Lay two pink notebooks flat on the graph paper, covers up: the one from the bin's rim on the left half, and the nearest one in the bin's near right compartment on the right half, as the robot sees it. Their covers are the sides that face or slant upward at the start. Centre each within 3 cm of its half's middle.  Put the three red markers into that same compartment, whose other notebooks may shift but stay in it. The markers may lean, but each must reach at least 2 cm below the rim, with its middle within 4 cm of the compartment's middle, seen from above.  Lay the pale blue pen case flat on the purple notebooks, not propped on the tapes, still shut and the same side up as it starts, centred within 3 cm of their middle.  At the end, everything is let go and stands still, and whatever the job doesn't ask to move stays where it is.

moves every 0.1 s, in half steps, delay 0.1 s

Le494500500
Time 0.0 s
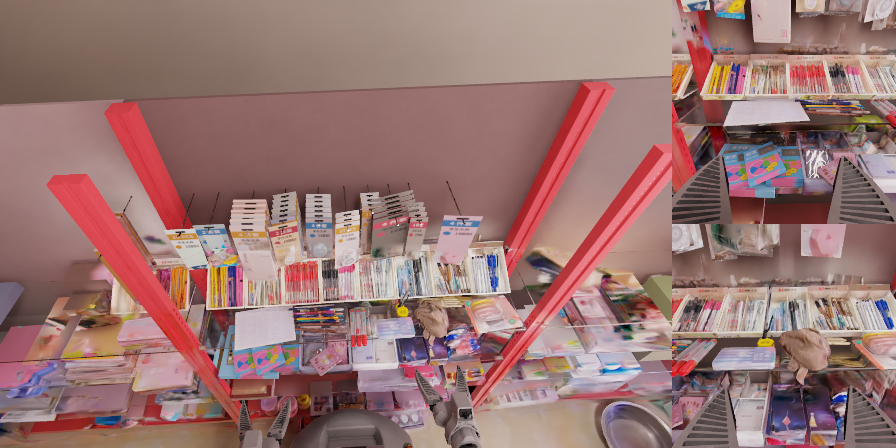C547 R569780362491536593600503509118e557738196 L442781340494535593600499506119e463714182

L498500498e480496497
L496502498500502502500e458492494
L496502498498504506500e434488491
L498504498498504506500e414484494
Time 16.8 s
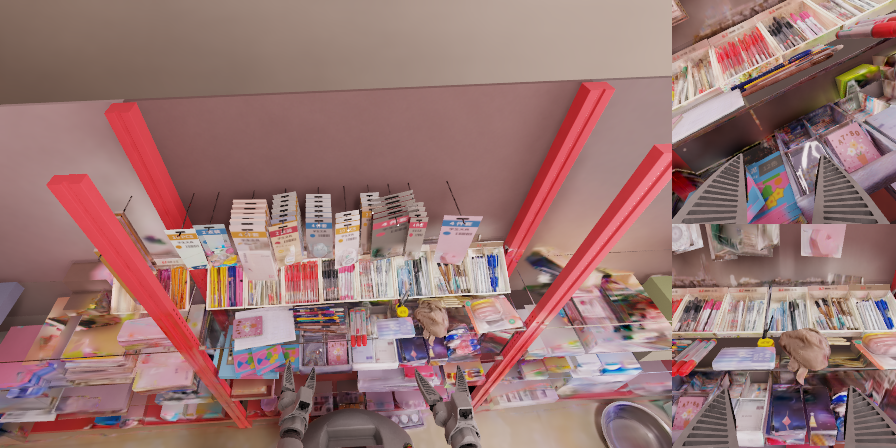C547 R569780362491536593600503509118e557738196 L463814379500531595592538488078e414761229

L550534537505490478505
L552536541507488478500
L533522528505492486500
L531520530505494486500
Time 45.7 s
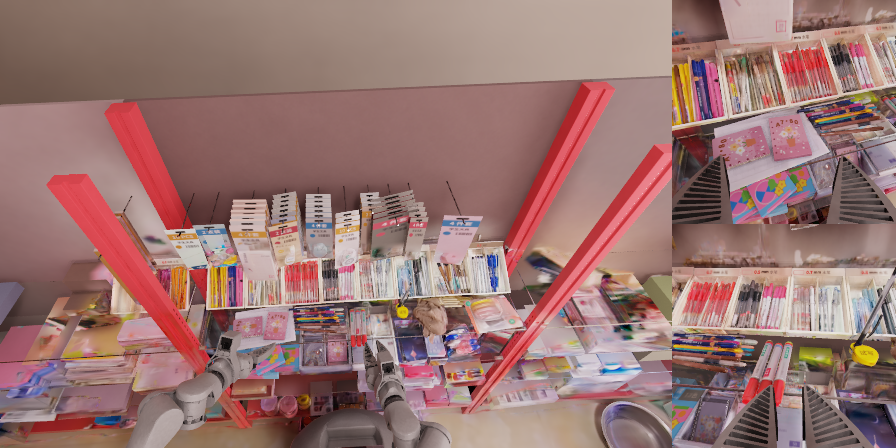C547 R520784385482548586598504518028e568778249 L430768379514565574598500481118e382719243

R491482512
R502498502
R502500502
hold
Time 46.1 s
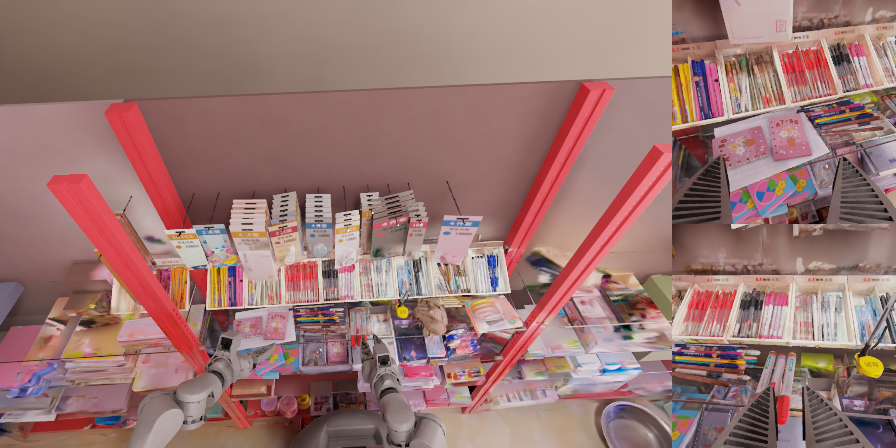C547 R518781388483548586598504517028e559779254 L430768379514565574598500481118e382719243

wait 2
R501508530498508500500
R501518558494516500500
R501514556496516500500
R499512558496514500500e422486536
R501516566494518500500e412478542
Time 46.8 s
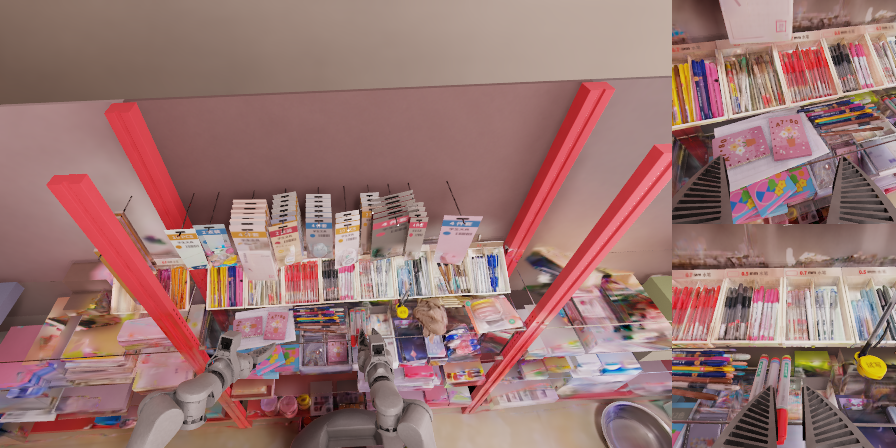C547 R519785397491550586600504509028e551778261 L430768379514565574598500481118e382719243

R491516552492514502500
R494516536496506500500
R505520528
R513522519
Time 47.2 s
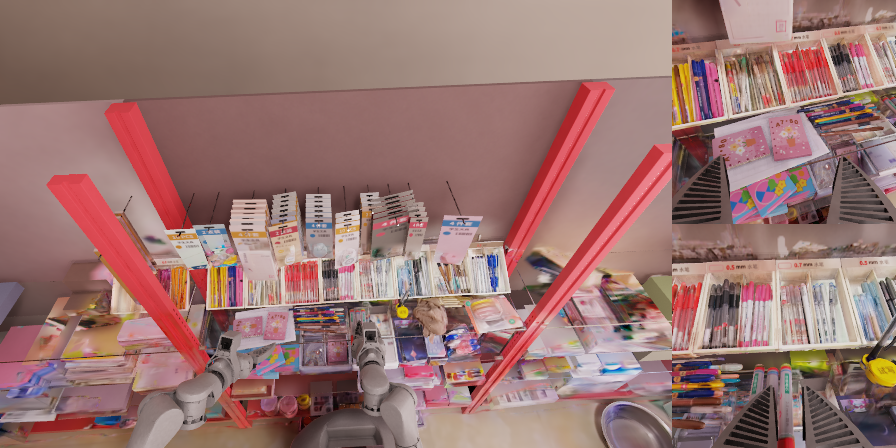C547 R517789405496554584600504502028e540776266 L430768379514565574598500481118e382719243

R513520511e501500486
R512518505e497498482
R506518498
R512516499
